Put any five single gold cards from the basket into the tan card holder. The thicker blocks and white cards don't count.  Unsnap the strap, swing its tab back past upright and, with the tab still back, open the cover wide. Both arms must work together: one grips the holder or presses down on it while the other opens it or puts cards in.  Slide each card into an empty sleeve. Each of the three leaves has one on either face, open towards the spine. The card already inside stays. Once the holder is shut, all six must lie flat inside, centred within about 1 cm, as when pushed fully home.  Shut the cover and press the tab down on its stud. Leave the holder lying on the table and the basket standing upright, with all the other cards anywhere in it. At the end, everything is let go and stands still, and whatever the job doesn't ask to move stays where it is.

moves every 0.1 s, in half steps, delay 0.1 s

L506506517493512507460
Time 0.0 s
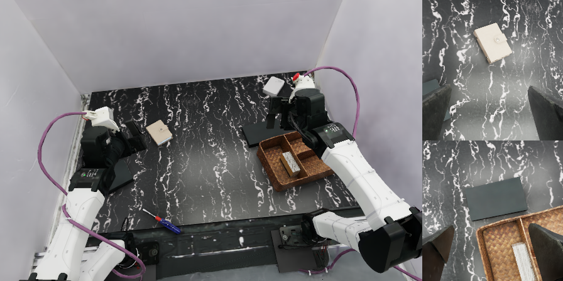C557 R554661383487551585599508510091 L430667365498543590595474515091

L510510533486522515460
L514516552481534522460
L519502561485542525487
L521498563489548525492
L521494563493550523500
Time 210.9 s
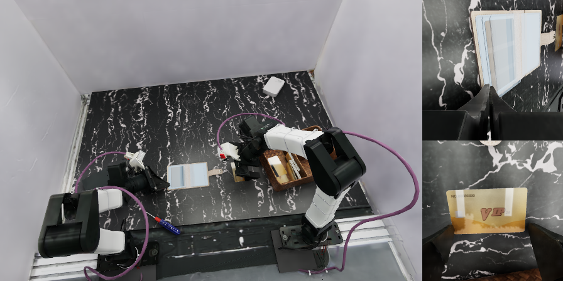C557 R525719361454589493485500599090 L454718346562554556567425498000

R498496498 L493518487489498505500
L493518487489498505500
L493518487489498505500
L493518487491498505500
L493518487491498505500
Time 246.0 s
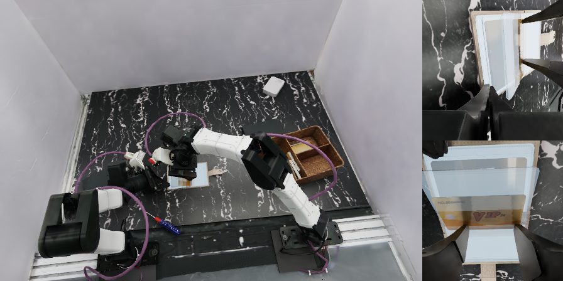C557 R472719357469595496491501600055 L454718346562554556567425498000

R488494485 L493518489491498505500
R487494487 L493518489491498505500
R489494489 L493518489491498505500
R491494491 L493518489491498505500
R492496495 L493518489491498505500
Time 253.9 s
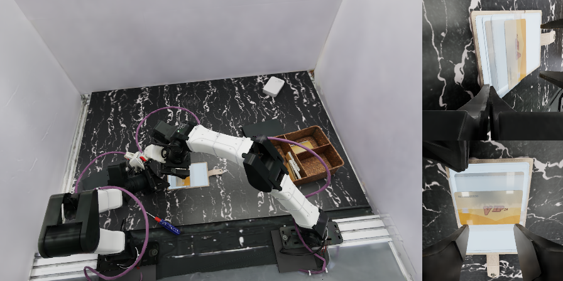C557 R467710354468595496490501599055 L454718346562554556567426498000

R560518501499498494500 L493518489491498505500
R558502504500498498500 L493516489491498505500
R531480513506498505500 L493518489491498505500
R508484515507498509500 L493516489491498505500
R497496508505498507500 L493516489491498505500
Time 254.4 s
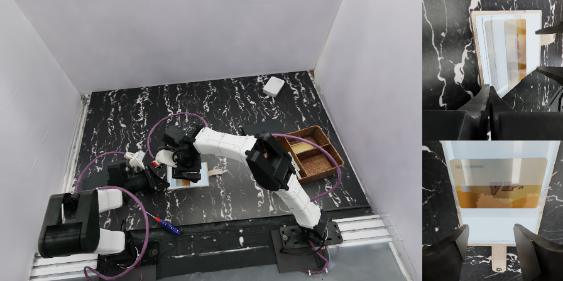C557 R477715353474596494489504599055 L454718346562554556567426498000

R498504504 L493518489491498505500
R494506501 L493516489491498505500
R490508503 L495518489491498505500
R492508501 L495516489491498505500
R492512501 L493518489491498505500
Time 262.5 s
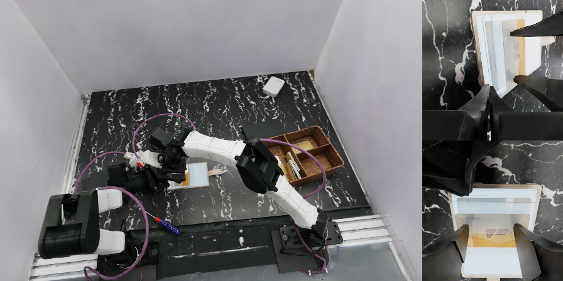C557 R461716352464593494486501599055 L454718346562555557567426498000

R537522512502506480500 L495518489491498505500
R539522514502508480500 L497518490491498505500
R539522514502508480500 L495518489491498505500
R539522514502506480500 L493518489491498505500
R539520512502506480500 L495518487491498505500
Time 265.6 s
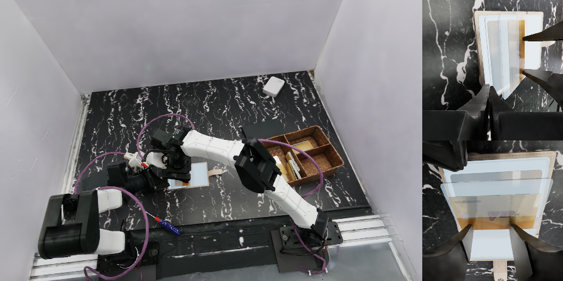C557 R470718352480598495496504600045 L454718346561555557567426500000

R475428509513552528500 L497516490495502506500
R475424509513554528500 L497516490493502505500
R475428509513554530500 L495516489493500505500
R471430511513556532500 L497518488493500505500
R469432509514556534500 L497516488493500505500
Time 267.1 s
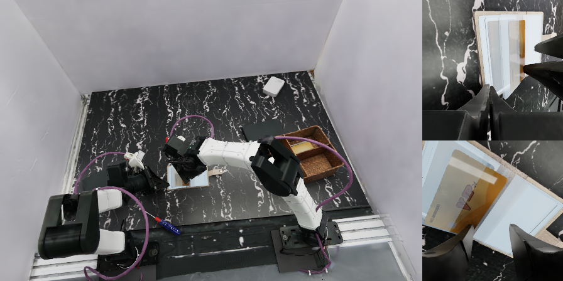C557 R476717353477593528580502560044 L454718346561555557567426500000

R465446504509550545500 L497518488493500505500
R466448502509548547500 L497518488493500505500
R468450502509548547500 L497518488493500505500
R470454501507548547500 L497518488493500505500
R472456501507546547500 L497518488493500505500
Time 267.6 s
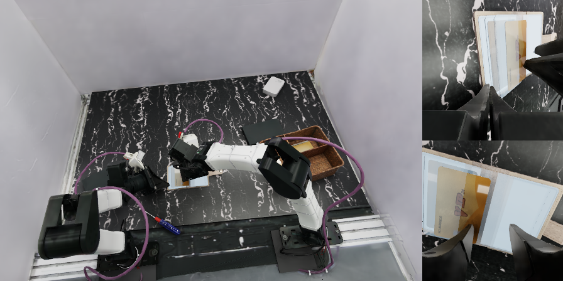C557 R476716355474588541594513530044 L454718346561555557567426500000

R472458499506532539500 L497518488493500505500
R472460497504518533500 L497518488493500505500
R470462495503508525500 L497518488493500505500
R471462493504502521500 L497518488493500505500
R471462493504498521500 L497518488494500503500
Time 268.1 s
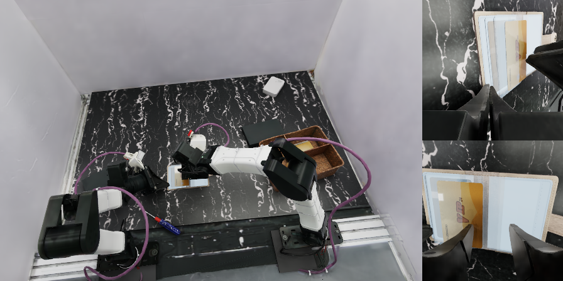C557 R476716355474585546596521516044 L454718346561555557567426500000

R471462493504496519500 L497518488494500503500
R473464493504496517500 L497518488491500505500
R474466495504496515500 L497518488491500505500
R480468500505496513500 L497518488491500505500
R487472505503498510500 L497518488493500505500
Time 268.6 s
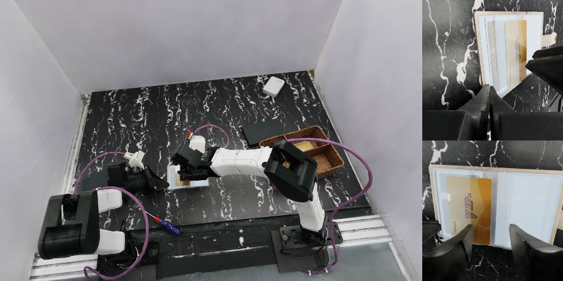C557 R473714354469583546595526517044 L454718346561555557567426500000

R493480507501500506500 L497518488494500503500
R499494506 L497518488492500503500
R504504504 L497518488492500503500
R504504504 L497518488491500505500
R504504504 L497518488491500505500
R504504504 L497518488492500503500
R504504502 L497518488492500503500
R502504502 L497518488492500503500
R502504500 L497518488492500503500
R502504500 L497518488492500503500
L497518488492500503500
R502504500 L497518488492500503500
R502504500 L497518488492500503500
L497518488491500505500
L497518488492500503500
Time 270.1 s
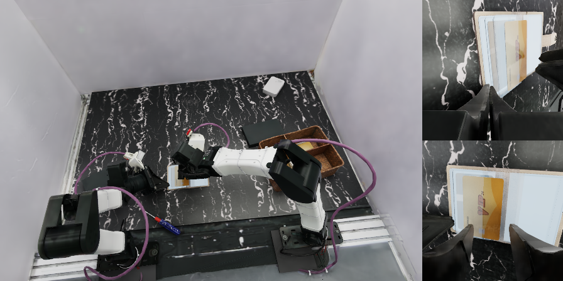C557 R472711354466581547594530518044 L454718346561555557567426500000

L497518488492500503500
L497518488492500503500
L497518488492500503500
R493510507 L497518488492500503500
R489516511 L497518488492500503500
R488520515 L497518488492500503500
R491522513 L497518488492500503500
R489518511 L497518488492500503500
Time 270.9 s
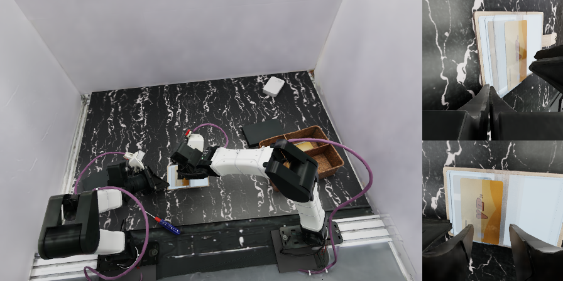C557 R472713354467582546595528517044 L454718346561555557567426499000

R485510508 L497518488492500503500
R483510508504498504500 L497518488492500503500
R481510508503498506500 L497518488492500503500
R483510506504498504500 L497518488492500503500
R487510505 L497518488492500503500
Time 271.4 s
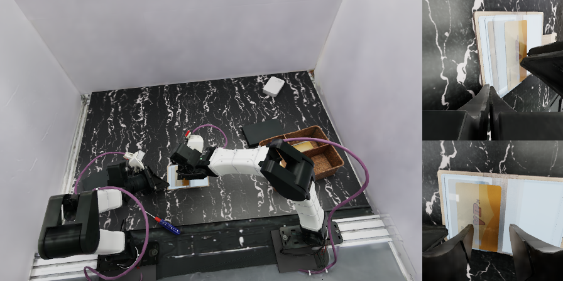C557 R471716355468582546595528517044 L454718346561555557567426499000

R490506503 L497518488492500503500
R492508503 L497518488492500503500
R494508501 L497518488492500503500
R494508503 L497518488492500503500
R496508502 L497518488492500503500
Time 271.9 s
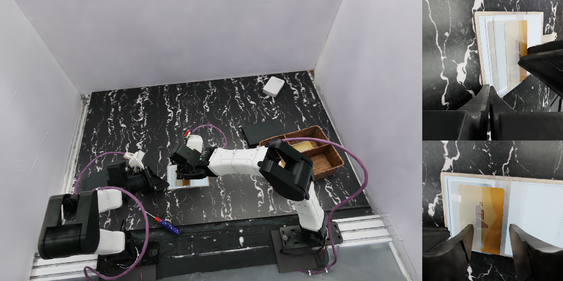C557 R470716356466582547594529517044 L454718346561555557567426499000

R498506500 L497518488492500503500
R502506498 L497518488492500503500
R504502498 L497518488492500503500
R506502499 L497518488492500503500
R504502498 L497518488492500503500
R504502498 L497518488492500503500
R504502498 L497518488492500503500
R504502498 L497518488492500503500
R504502498 L497518488492500503500
R504502498 L497518488492500503500
R498502498 L497518488492500503500
R492500497 L497518488492500503500
R490500499 L497518488492500503500
R486500500 L497518488492500503500
R480498500 L497518488492500503500
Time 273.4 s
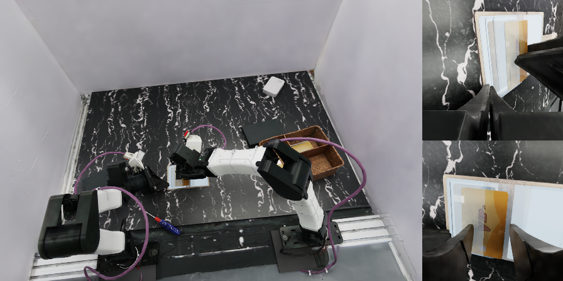C557 R469717356466581547594529518044 L453718347561555557567426499000

R482498498 L497518488492500503500
R480498496 L497518488492500503500
R476496495 L497518488492500503500
R478494496 L498518486492500503500
R481494494 L497518488492500503500
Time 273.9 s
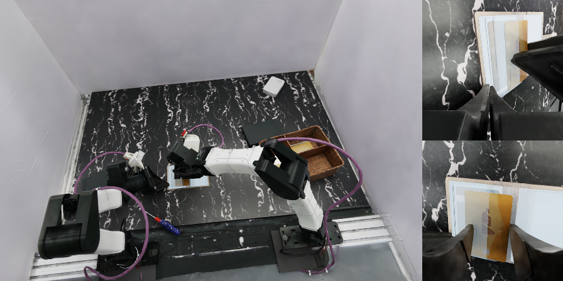C557 R468717357467582547594528518044 L453718347561555557567426499000

R485494494 L498518486492500503500
R485494494 L498518486492500503500
R485494494 L497518488492500503500
R485494494 L498518486492500503500
R485494494 L498518486492500503500
R487494494 L497518488492500503500
R492494497 L498518486492500503500
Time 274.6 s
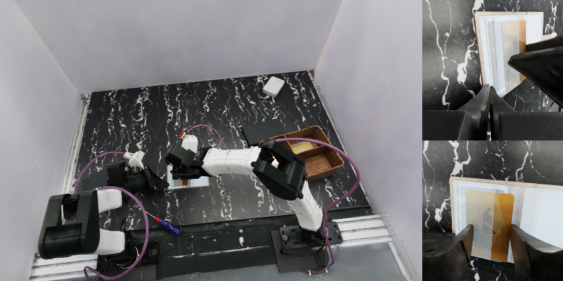C557 R466717356467582547594528518044 L453718347561555557567426499000

R496496502 L498518486492500503500
R500496504 L498518486492500503500
R500496504 L497518488492500503500
R500496504 L498518486492500503500
R500496504 L498518486492500503500
R500496502 L498518486492500503500
R500496502 L498518486492500503500
L498518486492500503500
L500518486492500503500
L498518486492500503500
L498518486492500503500
L498518486492500503500
R508488503 L498518486492500503500
R514480504 L500518486492500503500
R512460501 L498518486492500503500
R510440499 L498518486492500503500
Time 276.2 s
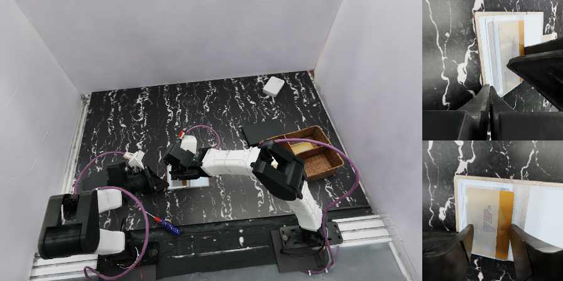C557 R466717356467582547594528517044 L453718347561555557567426499000

R506440497501498488540 L498518486492500503500
R502446496504498478540 L498518486492500503500
R503464492506498466534 L500518486492500503500
R517498488507498453506 L500518486492500503500
R531538477503498440500 L500518486492500503500
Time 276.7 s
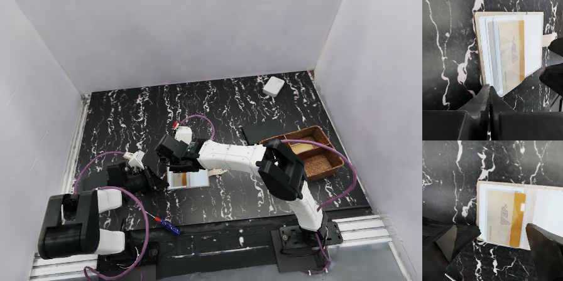C557 R462704358469581549595526517086 L453718347561555557567426499000

R542552470501498432500 L500518486492500503500
R545542475503498432500 L500518486492500503500
R544526481505498434500 L500518486492500503500
R546518485506498448500 L500518486492500503500
R550516487504500460500 L500518486492500503500
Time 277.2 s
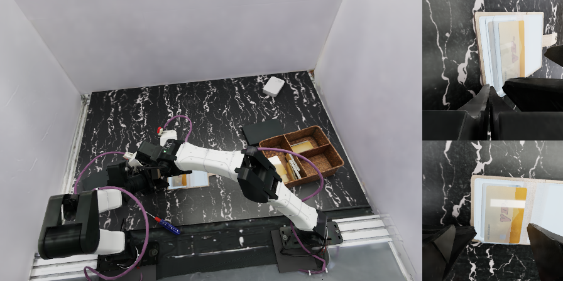C557 R459708355491586550598499519087 L453718347561555557568426499000

R554518488501500470500 L500518486492500503500
R541512492502500478500 L498518486492500503500
R529510495504500484500 L500518486490500503500
R525510497504500486500 L500518486490500503500
R521510496503500488500 L500518486490500503500
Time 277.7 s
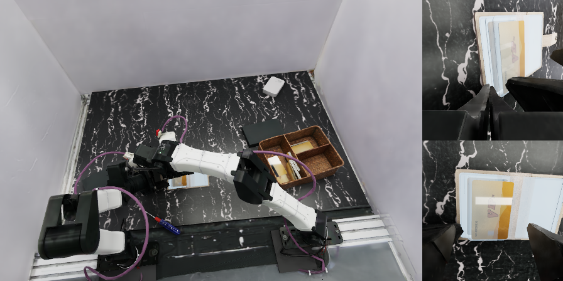C557 R463709354500586550598489519087 L453718347561555557568426499000

R515510496501500490500 L500518486492500503500
R511510495501498492500 L500518486492500503500
R506510497 L500518486490500503500
R502510498 L500518486490500503500
R500508500 L500518486490500503500
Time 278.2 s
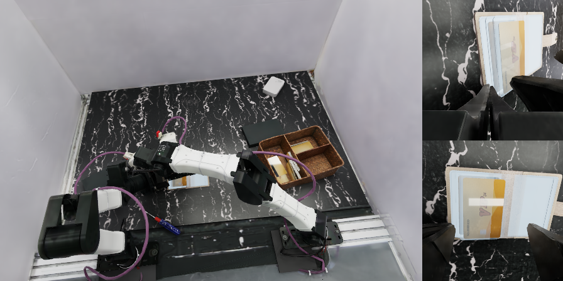C557 R466709354504586552597484519087 L453718347561555557568426499000

R498506500 L500518486492500503500
R498504500 L500518486490500503500
L500518486490500503500
L500518486490500503500
R498496500 L500518486490500503500
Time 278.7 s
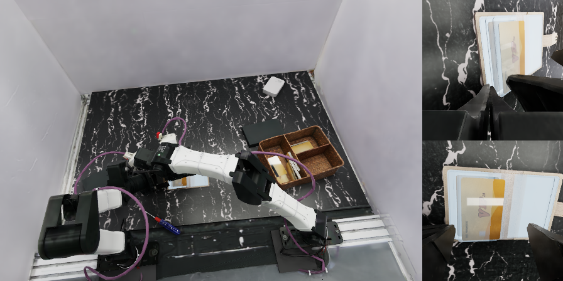C557 R466710353505586551597483520087 L453718347561555557568427499000

R498496500 L500518486492500503500
R498496500 L500518486492500503500
R498496500 L500518486490500503500
R498496500 L500518486490500503500
L500518486490500503500
L500518486490500503500
R498502502 L500518486490500503500
R498508504 L500518486490500503500
R497510506 L500518486490500503500
R495514508 L500518486490500503500
R495518510 L500518486492500503500
R495518510 L500518486492500503500
R497518508 L500518486490500503500
R497512508 L500518486490500501500
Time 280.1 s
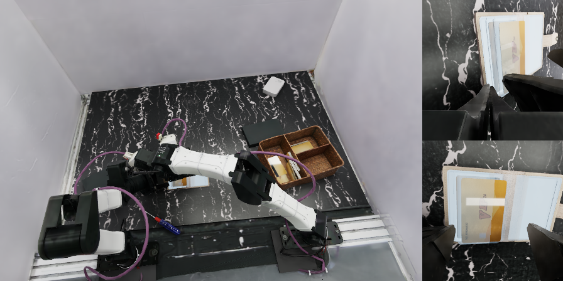C557 R466712354504586552596483520087 L453718347561555557568427499000

R497510508 L500518486490500501500
R497510508 L500518486490500501500
R499510508 L500518486490500503500
R499508508 L500518486490500503500
R501508506 L500518486490500503500
